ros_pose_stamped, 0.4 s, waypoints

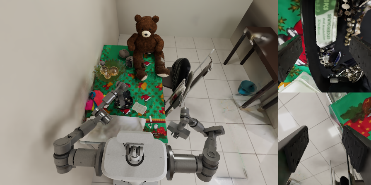R 277 -319 147, 1 0 -100, 50 87 0, 44. L 611 180 54, -8 -3 -100, 95 31 -9, 63. Camera -150 -16 1395, 57 2 -82, 5 -100 2
right_pose: {position: {x: 0.2771, y: -0.3192, z: 0.1465}, orientation: {x: 0.259, y: 0.966, z: 0.001, w: 0.003}}
right_gripper: {position: 0.0437}
left_pose: {position: {x: 0.6107, y: 0.1801, z: 0.0543}, orientation: {x: -0.586, y: -0.809, z: 0.036, w: 0.026}}
left_gripper: {position: 0.0634}

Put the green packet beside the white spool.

right_pose: {position: {x: 0.2787, y: -0.3178, z: 0.1475}, orientation: {x: 0.258, y: 0.966, z: 0.003, w: 0.005}}
right_gripper: {position: 0.0445}
left_pose: {position: {x: 0.6111, y: 0.1816, z: 0.0485}, orientation: {x: -0.586, y: -0.809, z: 0.037, w: 0.028}}
left_gripper: {position: 0.0532}
